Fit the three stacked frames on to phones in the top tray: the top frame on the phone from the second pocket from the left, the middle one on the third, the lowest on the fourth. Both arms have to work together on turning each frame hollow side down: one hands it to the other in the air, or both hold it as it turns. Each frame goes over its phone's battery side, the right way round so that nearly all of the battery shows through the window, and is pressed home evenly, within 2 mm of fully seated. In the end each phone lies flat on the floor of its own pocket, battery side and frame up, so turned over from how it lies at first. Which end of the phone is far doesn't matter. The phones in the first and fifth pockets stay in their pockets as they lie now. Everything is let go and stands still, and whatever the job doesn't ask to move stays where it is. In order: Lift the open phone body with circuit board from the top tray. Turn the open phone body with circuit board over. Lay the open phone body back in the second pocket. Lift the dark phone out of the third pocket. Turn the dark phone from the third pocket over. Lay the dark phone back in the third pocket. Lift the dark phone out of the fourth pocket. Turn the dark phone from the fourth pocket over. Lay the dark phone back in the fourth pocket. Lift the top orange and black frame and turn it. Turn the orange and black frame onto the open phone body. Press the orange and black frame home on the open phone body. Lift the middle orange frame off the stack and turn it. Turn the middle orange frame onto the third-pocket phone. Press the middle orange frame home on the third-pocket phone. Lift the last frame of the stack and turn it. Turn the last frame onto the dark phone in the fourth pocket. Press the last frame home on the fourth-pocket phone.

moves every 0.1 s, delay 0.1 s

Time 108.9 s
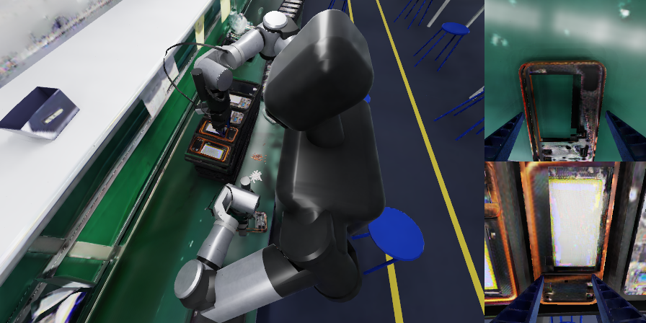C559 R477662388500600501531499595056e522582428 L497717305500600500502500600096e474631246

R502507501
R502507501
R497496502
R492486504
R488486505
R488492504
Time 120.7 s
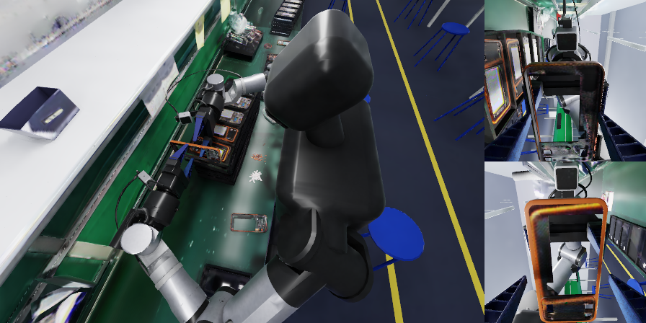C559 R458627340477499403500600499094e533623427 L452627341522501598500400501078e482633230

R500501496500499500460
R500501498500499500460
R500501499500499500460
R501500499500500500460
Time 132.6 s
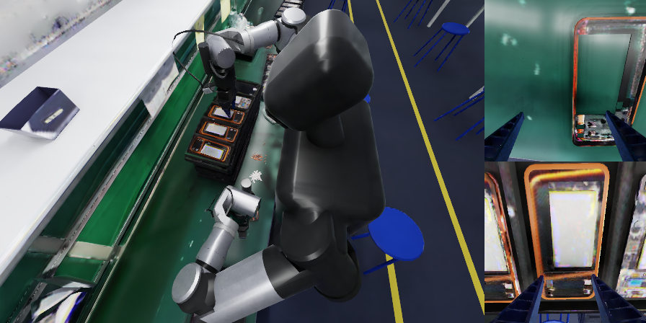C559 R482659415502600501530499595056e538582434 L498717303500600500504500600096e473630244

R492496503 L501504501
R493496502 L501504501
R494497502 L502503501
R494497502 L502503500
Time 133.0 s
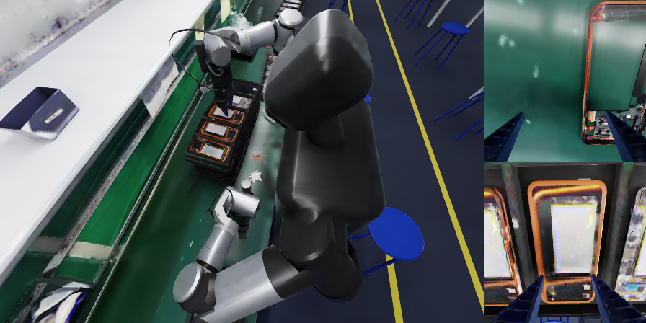C559 R479658416502600501530499595056e535583434 L498718303500600500503500600096e474630244

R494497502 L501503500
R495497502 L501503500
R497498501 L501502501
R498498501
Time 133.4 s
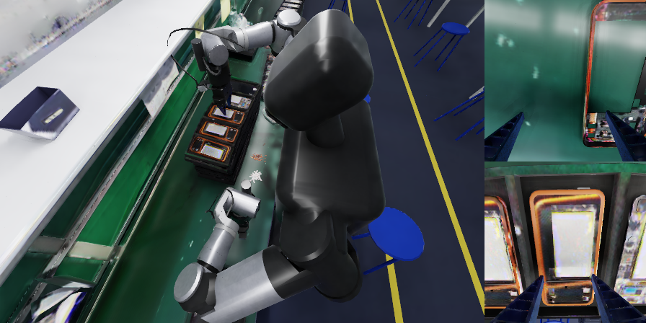C559 R477657417502600501531499595055e534583433 L498719303500600500503500600096e474631244

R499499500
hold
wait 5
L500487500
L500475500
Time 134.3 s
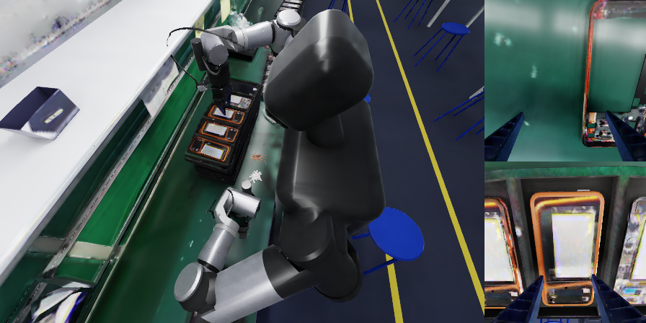C559 R477657417501600501530499595055e534583433 L498718303500600500504500600096e474631245

L488479512
L480490524
L478495526
L478495525
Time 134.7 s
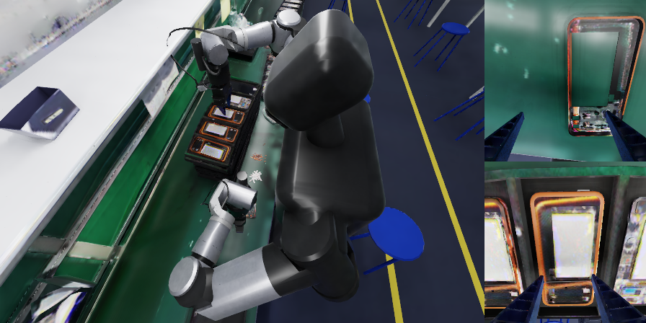C559 R477657417501600501530499595055e534583433 L494712309501600501504499600096e471628249

L478495524
L480495522e499503518
L487497514e501504511
L495506505
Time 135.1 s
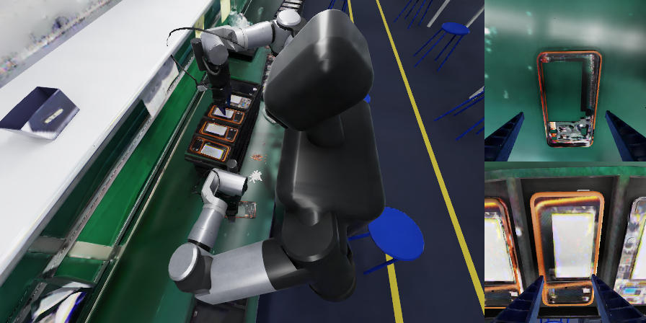C559 R477657417501600501530499595055e534583433 L487711318500600501505499600096e470628256

L498512500
L500513499
L501511499
L501509499
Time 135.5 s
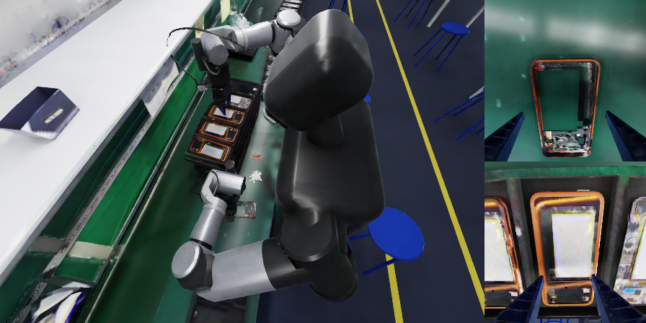C559 R477657417501600501530499595055e534583433 L486715319500600501504499600096e471630257

L501507500
L500507500
L500507500
L500507499
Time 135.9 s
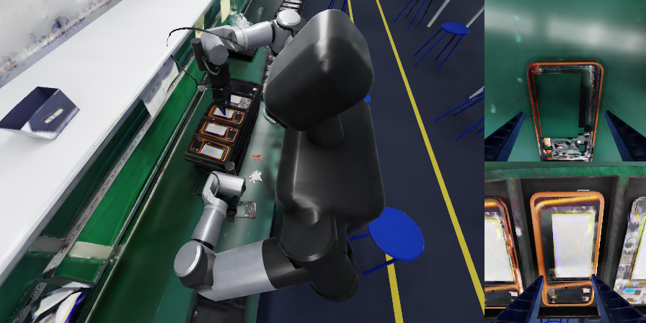C559 R477657417501600501530499595055e534583433 L486718319500600501504499600096e472631257

L501504500
L501502500
hold
hold
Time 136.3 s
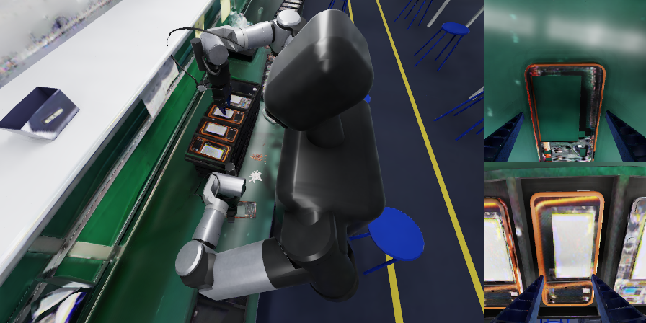C559 R477657417501600501530499595055e534583433 L486719319500600500504500600096e472632257

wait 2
L500500499500500500460
L500500500500500500460
L500500500500500500460
L500500500500500500460
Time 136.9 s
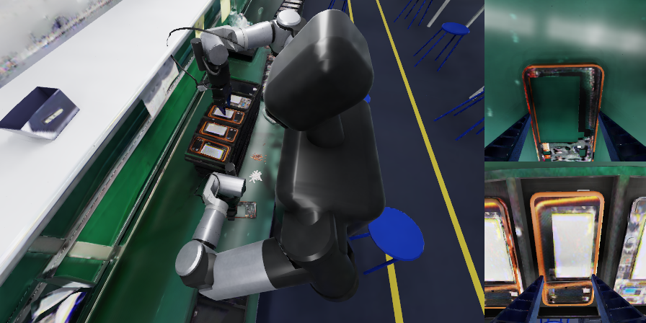C559 R477657417501600501530499595055e534583433 L486719319500600500504500600078e472632257

L500500500500500500460
L500500500500500500460
L500485500
L500470500
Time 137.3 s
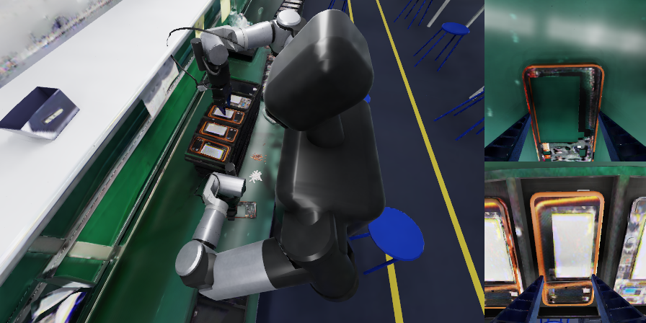C559 R477657417501600501530499595055e534583433 L486718318500600500504500600078e472631257

R497487490496500501539 L485457497
R495474480492500502539 L474452493
R491476476489499504526 L470458491505500501490
R492485476488499504507 L476468491511502499490
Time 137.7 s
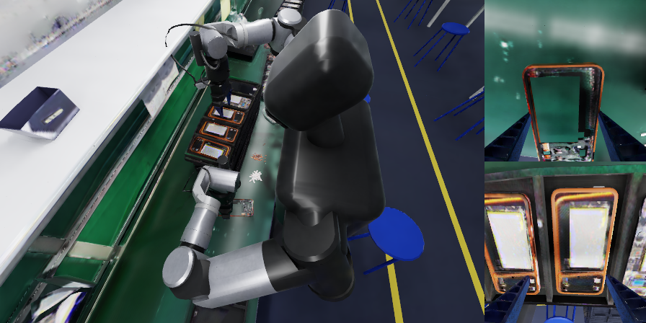C559 R476651411500600493530507595090e533582433 L480702316501600501504499600078e468623252

R493490478488500504500 L480474489512502498490e506488456
R494492479489500504500 L480475489512501498490e510489458
R495492479489500503500 L480474489513501498490
R495491478488499503500 L477474487513501498490
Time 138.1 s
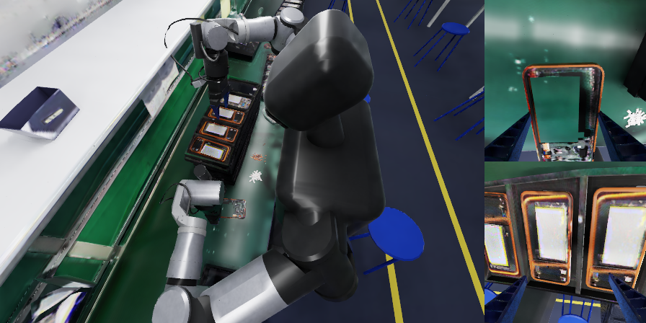C559 R473646401495597476528524593094e535581433 L472691312504598518507482598078e470616236

R496494487492500502500 L485483492508500499490
R495494487492500502500 L485481495508500499490
R494492479489500503500 L484474496512502497490
R494491478489500504500 L477471494512500498490
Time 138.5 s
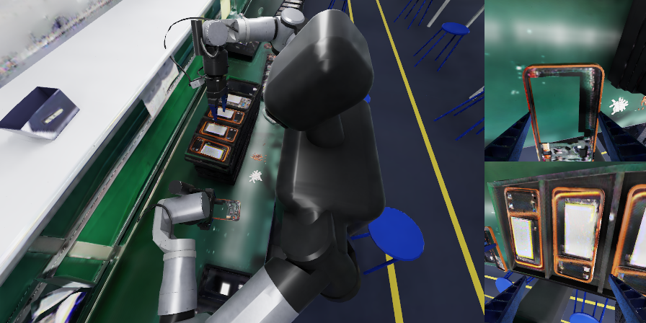C559 R471643394492592463526538589094e535582434 L466682309508594533509467594078e474611224

R493490474487499504500 L481471500514500498490
R492488470484499505500 L483468506517500498490
R494493480489500503500 L488479504511499499490
R495493480489500503500 L490482505511500499490
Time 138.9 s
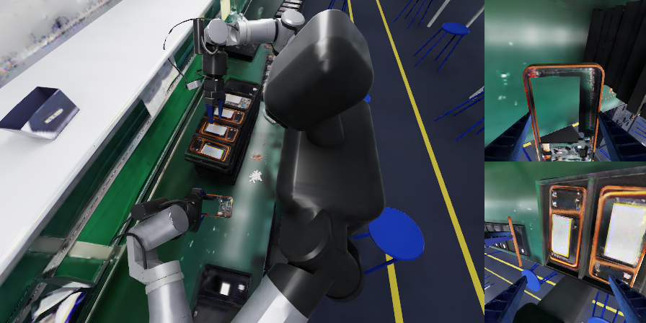C559 R468639383487583446522556580094e536584434 L459671309511585551509448585078e479607217

R493488471485499504500 L493477510516501498490
R495492480490499503500 L491484506511499499490e507509495
R495492480489499503500 L494484509511500498490e506512498
R492489472485499504500 L496477515516501497490
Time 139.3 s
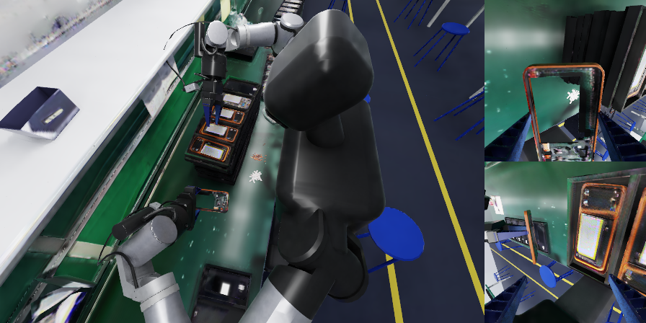C559 R466635373484572433518569570094e536586435 L457663313514575565508434575078e481609214

R495493480489500503500 L494483510512499498490
R495493481489500503500 L495482513512500498490
R493490474485499504500 L497474520517501498490
R496495482490499503500 L496482513511500499490
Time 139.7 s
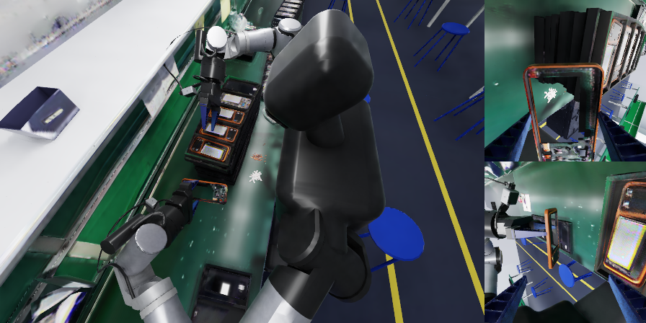C559 R463631363481557420513582556094e536590435 L456655319517560578507420559078e483614215

R498497491489500502500 L496483513511500499490
R497496492484501504500 L497475521517500498490
R497500495489501502500 L497483514512500498490
R498500496490501501500 L497482513511500498490
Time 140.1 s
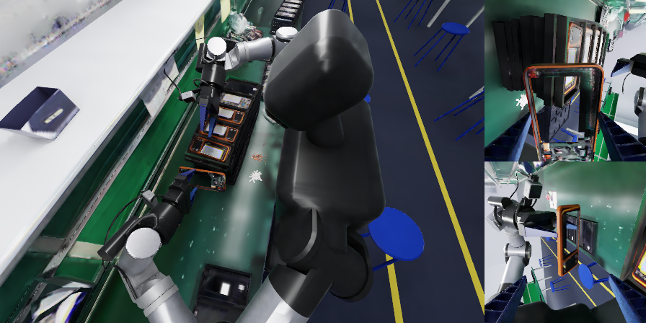C559 R463629358480541411509591540094e536597435 L455647326519543588505410543078e483620217

R497496493485500504500 L497474519516501498490
R498501496489501502500e502523498 L497482514512500498490
R498501497490501501500e502522497 L496485512510500498490
R498497496489501503500 L497480514512500499490
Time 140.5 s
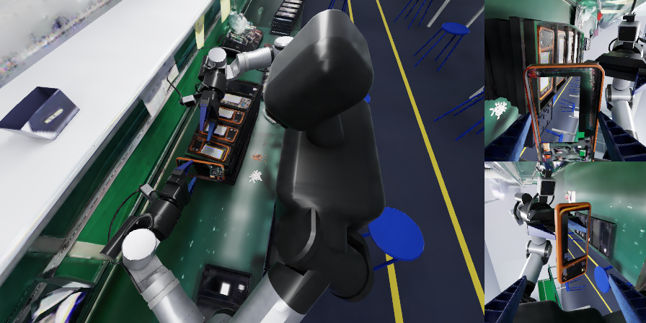C559 R462628355479525406505597525094e537604434 L454639332521527594503404527078e483626221

R498500496489501502500 L498481514512501498490
R498500499494501501500 L498489508507500499490
R499500499495500500500 L498491506505500499490
R499499498494500501500 L498489507506500500490
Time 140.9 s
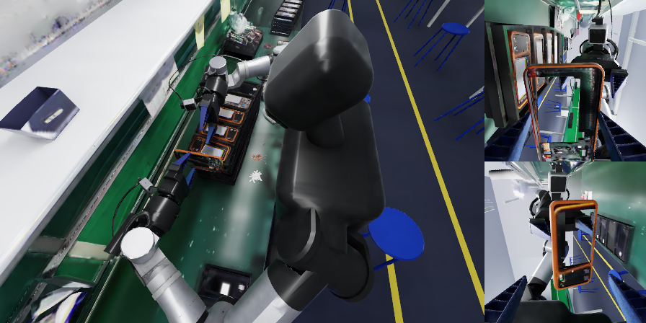C559 R461627354478513403503599513094e537611433 L453633336522514597501401514078e483630226

R498500498494501501500 L498489507506500499490
R499500500495501501500e502515495 L499490506506500499490
R499500500496500501500e501515495 L499492505505500500490e500508509
R499500500496500501500 L499494504504500500490
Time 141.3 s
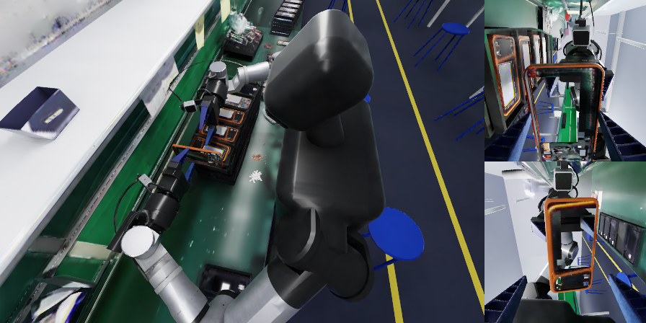C559 R461627352478505403501600505094e537615431 L453630339522506597500400506078e483633228

R498500500497501501500 L499494503503501500490
R499500500497501500500 L499495503503501500490
R499500500497501500500 L499494504503500500490
L500495502
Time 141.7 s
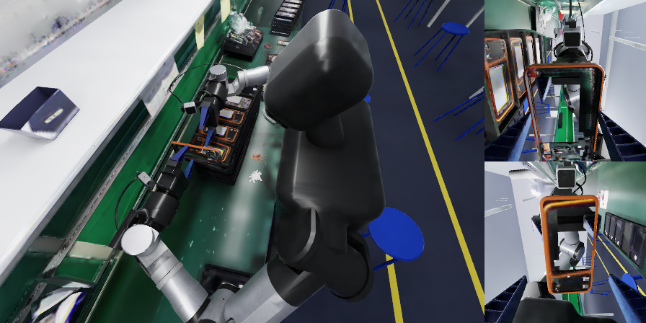C559 R461627352478501402500600501094e537618430 L453628341522502597500400502078e483635231

L499496501
L499498500
hold
hold
L500498500
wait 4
R497500489
R496500480499499501500
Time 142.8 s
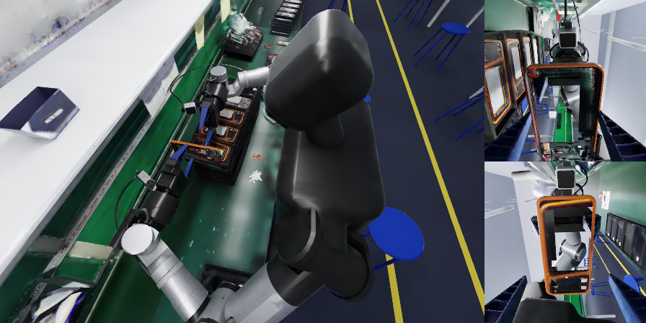C559 R460627352477500403500600500094e537619430 L452627341522501598500400501078e483635231

R498500478
R498500483
R498500486
R500500490
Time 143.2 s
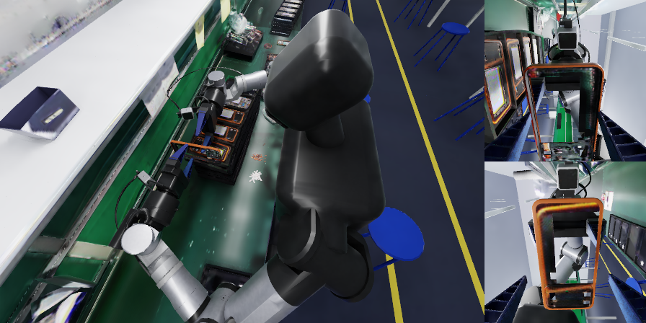C559 R459627345477499403499600499094e534621428 L452627341522501598500400501078e483635231

R500500492
R499501492
R499501492
R500500493
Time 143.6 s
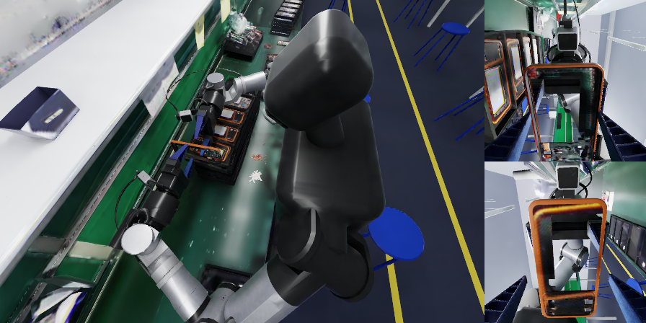C559 R458627342478498403499600499094e533622427 L452627341522501598500400501078e483635231

R500500493
R500500492
R500500493
R501500496500499500460
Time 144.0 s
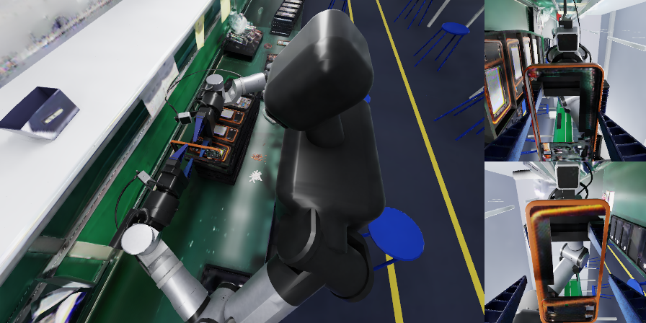C559 R458627339478498403499600499094e532622427 L452627341522501598500400501078e483635231

R501501498500499500460
R501500499500500500460
R501500499500500500460
R501500498500499499460
